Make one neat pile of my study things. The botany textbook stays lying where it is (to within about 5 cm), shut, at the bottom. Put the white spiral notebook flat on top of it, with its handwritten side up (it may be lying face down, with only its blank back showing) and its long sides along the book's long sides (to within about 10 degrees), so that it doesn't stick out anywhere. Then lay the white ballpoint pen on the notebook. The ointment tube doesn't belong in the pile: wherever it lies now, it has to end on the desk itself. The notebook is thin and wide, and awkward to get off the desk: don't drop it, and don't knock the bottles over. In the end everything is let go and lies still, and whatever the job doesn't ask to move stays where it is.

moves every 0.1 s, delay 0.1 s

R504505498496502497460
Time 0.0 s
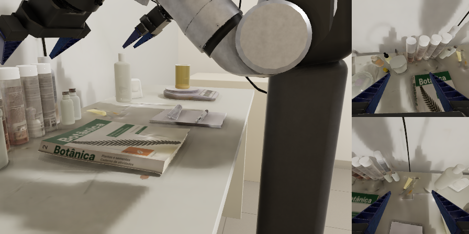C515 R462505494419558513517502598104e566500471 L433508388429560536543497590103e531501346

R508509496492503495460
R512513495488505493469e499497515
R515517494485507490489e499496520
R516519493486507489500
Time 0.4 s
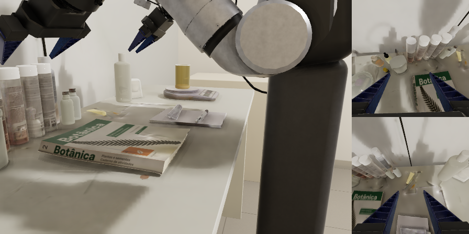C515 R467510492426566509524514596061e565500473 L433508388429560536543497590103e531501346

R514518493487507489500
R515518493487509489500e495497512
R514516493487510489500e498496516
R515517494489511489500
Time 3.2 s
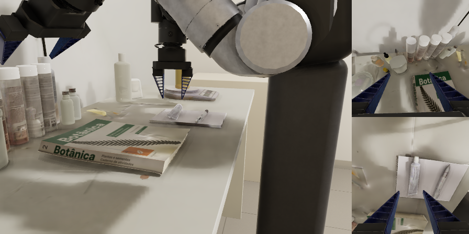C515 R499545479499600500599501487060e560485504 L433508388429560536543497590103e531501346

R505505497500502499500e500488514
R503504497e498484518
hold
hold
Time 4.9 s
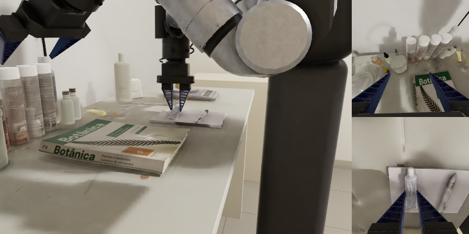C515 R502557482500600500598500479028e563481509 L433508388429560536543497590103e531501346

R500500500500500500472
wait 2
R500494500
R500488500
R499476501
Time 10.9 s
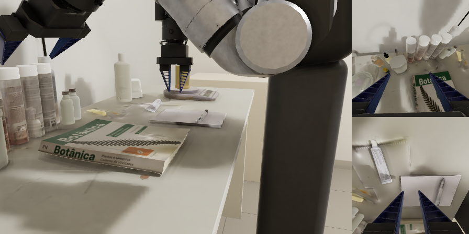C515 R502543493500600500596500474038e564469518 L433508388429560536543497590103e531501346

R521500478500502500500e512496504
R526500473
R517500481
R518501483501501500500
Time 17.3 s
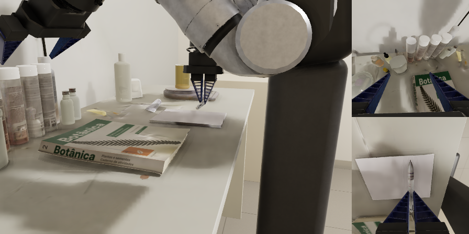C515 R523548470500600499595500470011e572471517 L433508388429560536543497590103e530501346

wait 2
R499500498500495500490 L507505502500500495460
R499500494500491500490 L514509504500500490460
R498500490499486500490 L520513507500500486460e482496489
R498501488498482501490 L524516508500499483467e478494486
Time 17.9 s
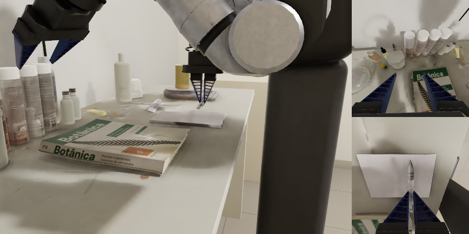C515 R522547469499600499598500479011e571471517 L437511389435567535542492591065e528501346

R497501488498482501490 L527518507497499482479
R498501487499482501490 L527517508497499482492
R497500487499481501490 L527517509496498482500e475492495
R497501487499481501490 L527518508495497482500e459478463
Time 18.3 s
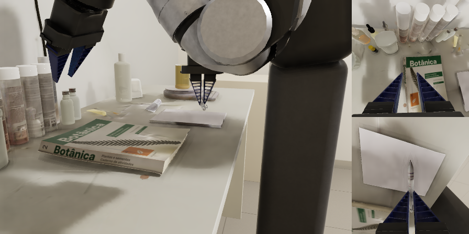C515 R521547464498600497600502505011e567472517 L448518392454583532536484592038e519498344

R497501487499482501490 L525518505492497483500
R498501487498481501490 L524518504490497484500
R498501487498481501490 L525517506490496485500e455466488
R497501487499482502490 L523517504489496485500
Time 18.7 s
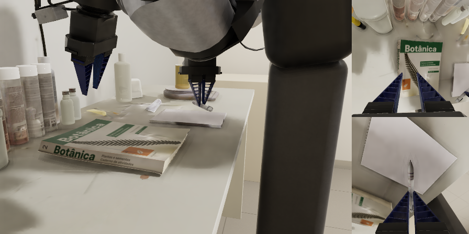C515 R520547459498600494594504533011e562472516 L459526395476595521525485596038e502488333

R497500486499481502490 L522517504488496486500
R497500487499481502490 L522516505488495486500e468476515
R497501487499482502490 L518512503490496489500e476481514
R498502487499482502490 L511509502492497493500
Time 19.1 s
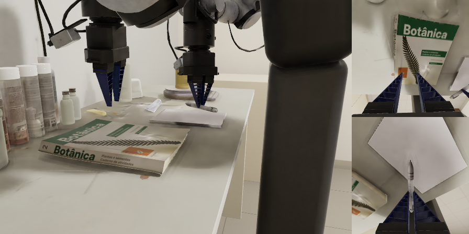C515 R519547454497600492582507557011e557473514 L469532398495600505517496599038e489478335

R497502487499481502490 L506505501496499497500
R497502487499481502490 L503502501e491488498
R497502486499482502490 Le489484494
R498503486499482502490 L498499499
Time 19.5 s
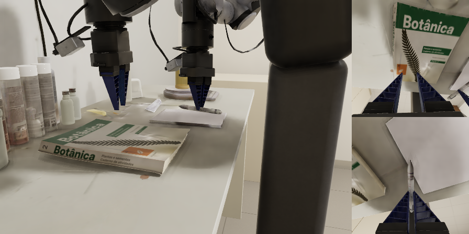C515 R518548449496599490563510577011e552473512 L472534398500600500515500599038e485474338

R497506485499481503490
R497508485499481503490 Le492487497
R497513487499486502490e495510489 Le489481495
R497516490500491501490e499511489 L498500498
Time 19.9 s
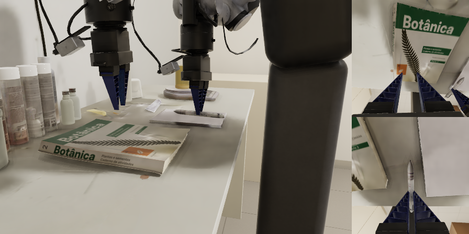C515 R517550443495599487540514590011e548475509 L472534398500600500515500599038e483471337

R500515492500494500490
R500509496500496500490
R500508498 Le488478497
R499509497 Le487475496
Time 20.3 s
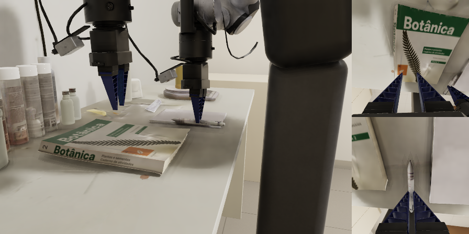C515 R516555441496599487533514593011e547478506 L471534398499600500515500599038e482469336

R500509497 L498499498
R500508498
R500507498
R500507498 Le492482499
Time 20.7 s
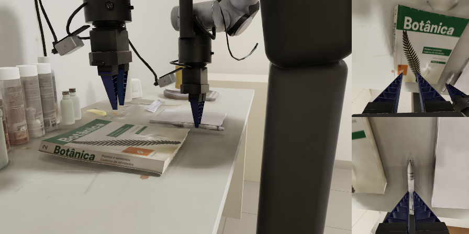C515 R516558440496599487533514593011e547479505 L472534398499600500515500599038e479464335

R501507498 Le491481499
R501506499
R500503499
hold
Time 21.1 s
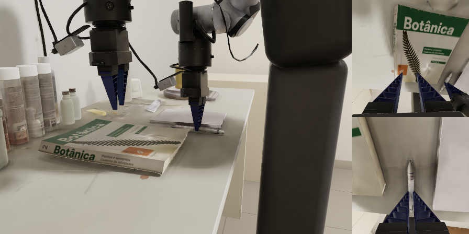C515 R516560439496599487533514593011e547480505 L471534398499600500515500599038e477460335

hold
hold
hold
hold
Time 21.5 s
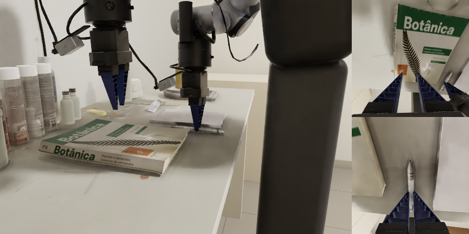C515 R516560439496599487533514593011e547480504 L472534398500600500515500599038e477459335

hold
hold
R500501498499500500519
R501501497499500500519
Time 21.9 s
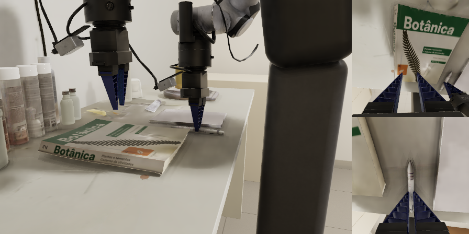C515 R516560439496599487533514593011e547480504 L472534398500600500515500599038e477459335

R501500499500500500515
R502501503
R503489503 Le496492501
R503477502 Le496490501
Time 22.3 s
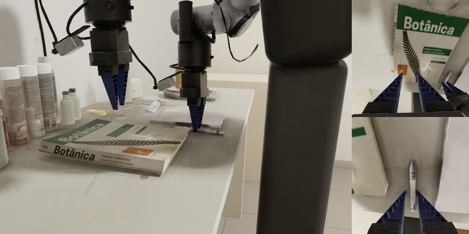C515 R516559438496599486533515593028e547479505 L472534398500600500515500599038e477459335

R499467504499500500509 L505502509501500499500
R498464509498500501509 L512504519504501498500
R498468511499500501505 L513504520505501499500
R500481518498500501500 L516504523505502499500
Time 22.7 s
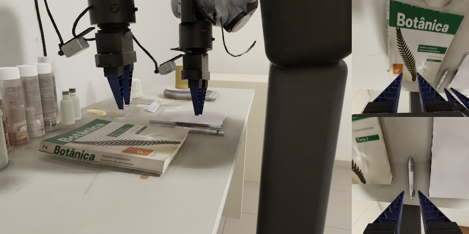C515 R517547440496599485532516593037e547475509 L474534403501600504515496599038e476459337

R500492528496500502500 L520505528506503499500
R502497534496500502500e534481525 L521506531507502498500
R502497522497500501500e524489515 L515505520505501499500
R502498521497501501500 L515505520505502499500
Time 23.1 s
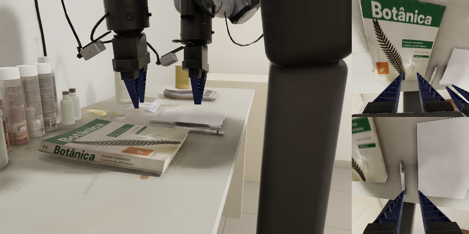C515 R517544451494598480531521593037e555467518 L481536413502599512518488598038e477463341

R501499527496500501500 L518505526506503499500
R502500534496500501500 L522506531507503498500
R501500524497501501500 L515505520504501499500
R502500525497501501500 L515505520504501499500
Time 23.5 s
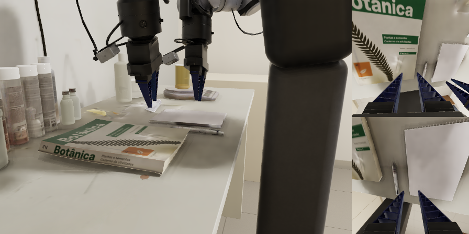C515 R517543461493596474529527592037e564460523 L488538424504598520521479596038e478467346

R502500528496500502500 L518505526506502499500
R501501536497501501500 L522506530507503498500e510517515
R501500524 L514506519504502499500e508513510
R500500525498501501500 L515505520504501499500
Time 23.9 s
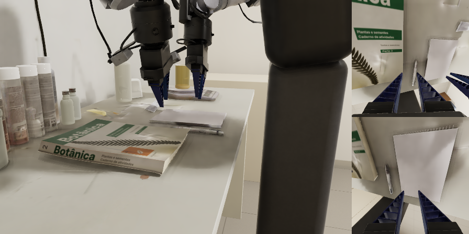C515 R518544471492595469528532591037e571451527 L494539434506596528523471593038e481472351

R502499528496499502500 L517505526506502499500
R502500537496501502500 L523506530507503498500
R500500525e511494500 L514506519504502499500
R500505524498501500500e508502499 L514509519504502499500
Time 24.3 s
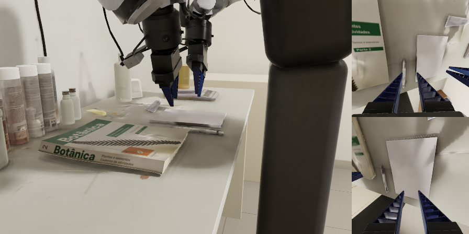C515 R519543482489593464526538589037e575446528 L501541444508593536524464590038e484477356

R501507521497499501500 L514511521504502500500
R501508524498501501500 L517511520504502499500
R501506518498501501500 L512509516504501500500e510510508
R500504514 L509508511e509508506
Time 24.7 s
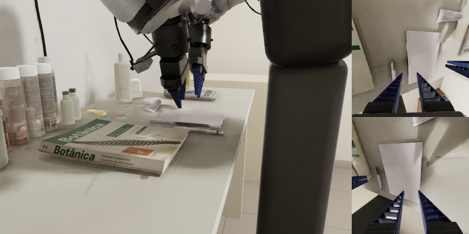C515 R519546490489591460525541588037e578447528 L506544453508591541526458587038e487480360

R499506505 L507509507
R499507500 L503510504
R500507498 L502511502
R500506499 L502509502
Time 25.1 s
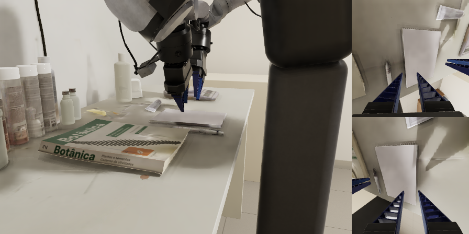C515 R519548492488591460525542587037e578448527 L507547456508590543526457587038e490483362

R500506499 L502508501500501500500
R500505500 L502508501
R500505499 L502507501
R500505499 L502507501
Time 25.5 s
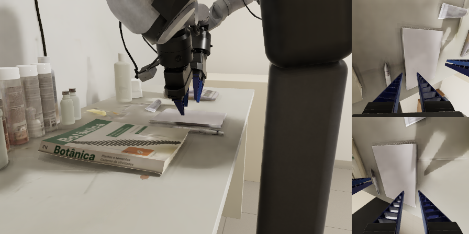C515 R519551492488591460525542587037e577450527 L508550456508590543526457586038e491483362

R500503499 L502505501
L502503500
L502502500
L501502500
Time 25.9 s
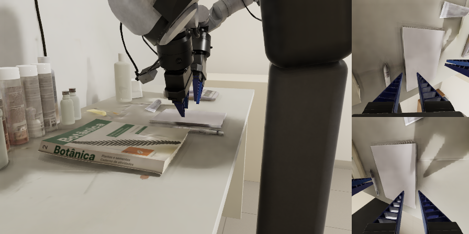C515 R519552492488591460525542587037e577451527 L508551457508590542526457587038e491484363

L501502500
hold
hold
hold
hold
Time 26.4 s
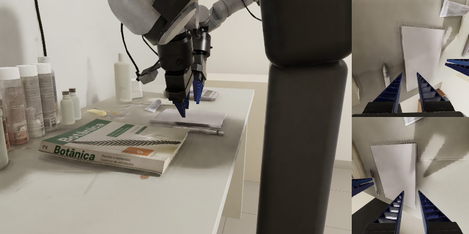C515 R519552492488591460525542587037e577451527 L508552457509590543526457586038e491484363

hold
R499502499 L500502501
R498504498 L500504501
R498505498 L500505502
R499504499 L501504502
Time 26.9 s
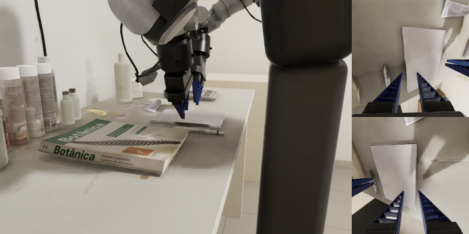C515 R518553491488591460525542587037e577452526 L508553457509590542526457586038e491484363

R500504499499500500500 L501504502
R499505498 L501505502
R499505498 L500506502
R500504499 L501504501
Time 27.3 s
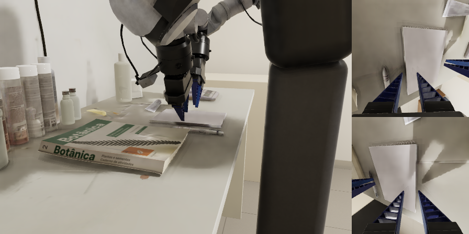C515 R518554491488590459525543587037e576454526 L508554457509590542526457586038e492484364

R500504500 L501504501
R500505500 L501505501e497498500
R500506500 L501506500e497498500
R500504500 L500504499
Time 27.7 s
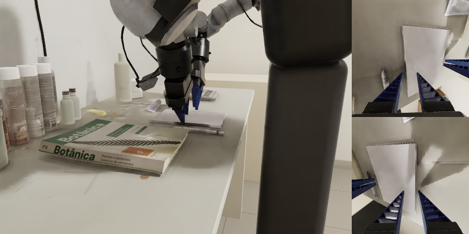C515 R518557491488590459525543587037e576455525 L508556458509590543526457586038e492484364

R500503500 L500503499
R499503500 L500504500
R500504500 L500505500
R500504500 L500505500
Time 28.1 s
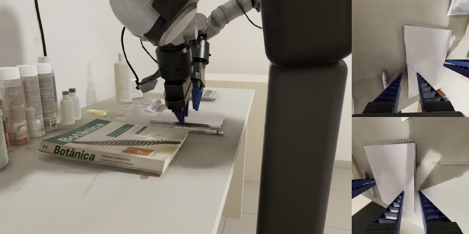C515 R517558491488590459525543587037e576457525 L508558458509590542526457586038e492484364

R500504500 L501504500
R500500500 L500500500
L500500500
R500499500
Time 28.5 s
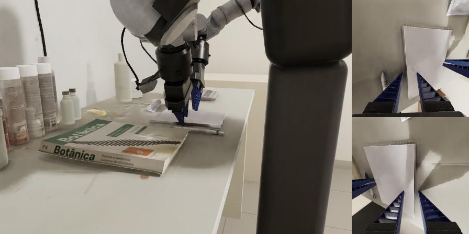C515 R517558491488590459525543587036e575457525 L508558458509590543526456586038e492484365

hold
R499499495 L502500504
R498499491 L503500509
R497499490 L503499510
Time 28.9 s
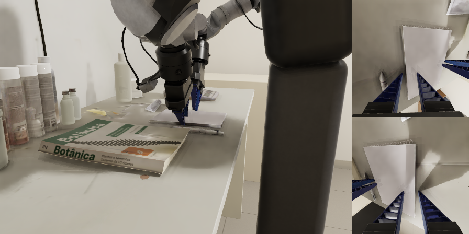C515 R517558490488591459525542587037e575457525 L508558459509590543526457586038e492484366

R497499491 L502498507
R498497492 L502495507
R498495490 L503493508
R497489489 L503486510
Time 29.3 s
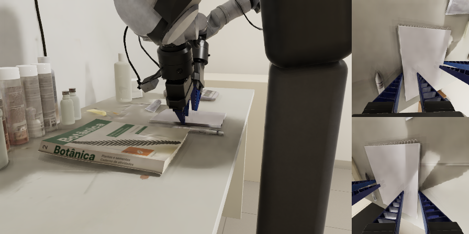C515 R517558488488591460525541587038e575457525 L508558461508591541526458587039e492484368

R497484489 L504479511503500499500e492491505
R497475491 L506471512504501499500e489489504
R496469491 L506469511504502500500
R496478490 L506478510504501500500
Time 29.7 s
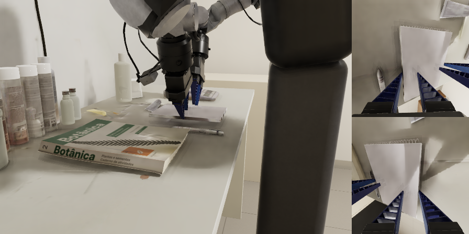C515 R517552488489592461526540588039e575453526 L508552461508591540526460588040e490481369

R496490490497499501500 L505487510504501499500
R497495489497500501500 L505492509503501499500
R496496490 L505492510503501499500
R496496490 L505492510504500499500
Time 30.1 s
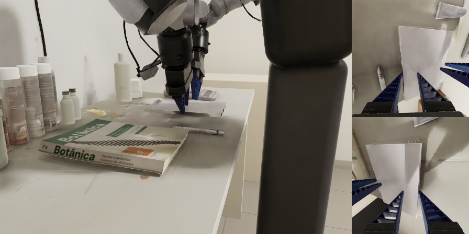C515 R517549488489591461525540588040e576451527 L508550461508591540526460588041e489480369

R497496491 L505492510504500499500
R497496491 L506492510504501499500
R497496491 L505492511504501499500
R496496491 L505492511504501499500
R490487484 L499483503504501499500
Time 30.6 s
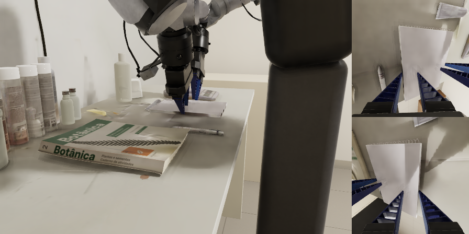C515 R517549488489591461526540588040e575451527 L508550461508591540526460588041e488479369

R485479476 L493475496504501499500
R478480469 L487476489503501500500
R475486465 L484481485503501499500
R479490467497499501500 L487486487504501499500
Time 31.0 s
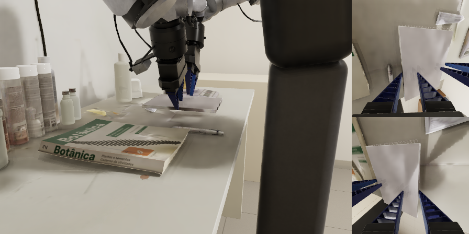C515 R511544481488592461527540588040e572451527 L502545454508591540526460588041e485477363

R479493467497499501500 L487490487504501499500
R478496464 L485492484504501499500
R479496467 L485492487504500500500
R479496468 L486492488504500499500
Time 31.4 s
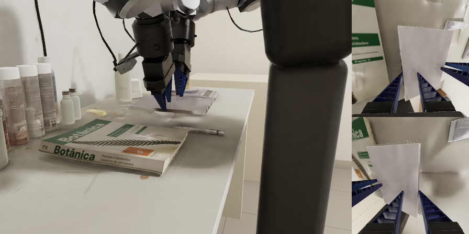C515 R504543472488591461526541587040e565457525 L495544445508591540526460588041e482474353

R477497466 L485492486504501499500e502498476
R478496467 L485492487504501500500e503499479
R479496467e479518485 L487492487504501499500
R477496465e476519482 L484492485504501499500
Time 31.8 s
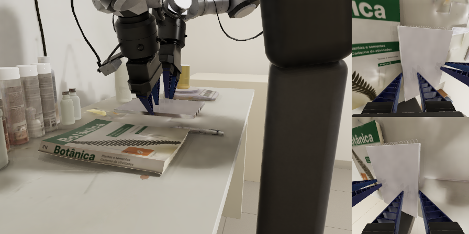C515 R495543461489591461526541588040e554463520 L487544434508591540527460587041e482472342

R478495468 L484493488504500499500
R478496468 L484494488504500499500
R478497467 L485496487503500499500
R480496469 L486496489503500500500
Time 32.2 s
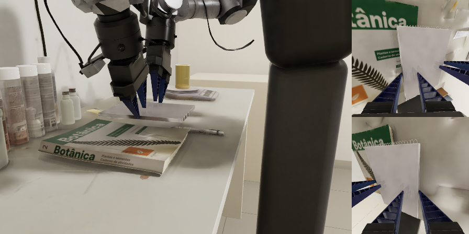C515 R487543451489591461526541588040e546469513 L479544424509591540527459587041e483469334

R484500475 L490498495504500500500
R487502478 L493501498504500499500
R489502481 L496501501503500499500e505505496
R491500484 L497499504503500500500e504505499
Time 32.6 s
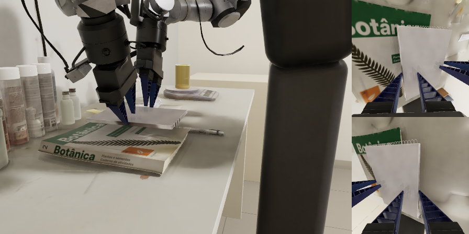C515 R482545444489591461526541588040e540471508 L474545417509591540526459587041e484467329

R493501486 L500500506503501500500
R494501487 L501501508504501500500
R495501488 L502501508504501499500
R495501488 L502500508503500499500
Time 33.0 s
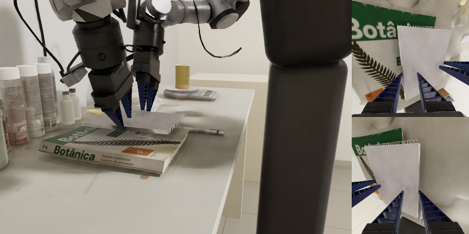C515 R480547443489591461526540588040e538473506 L472548416508591540527459587041e485468328

R495501489 L502500509
R496500489 L503501509503501500500
R496500489 L503500509503501500500
R496498489 L503498509503501500500
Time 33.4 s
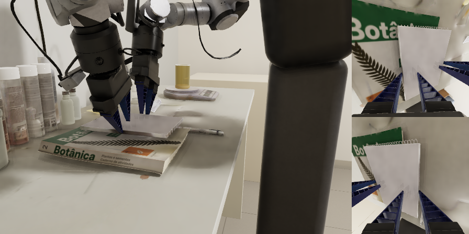C515 R480550442489591461526541588040e537473505 L471549415508591540527459587041e485469328

R497496491 L504497511504501499500
R497495491 L504496511503501499500
R497495491 L504496511503500500500
R497495491 L504496511503500500500
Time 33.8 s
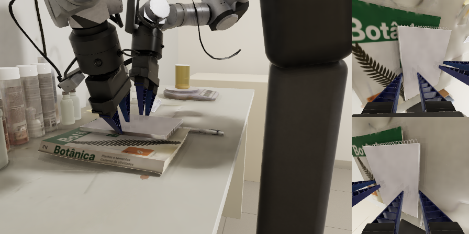C515 R479550442489591461526541588040e537474504 L471550414509591540527459587041e485469328

R497495491 L505496511503501500500
R497495491 L505496511503501499500
R497495491 L504496511503501499500
R498497495 L503498506503501500500
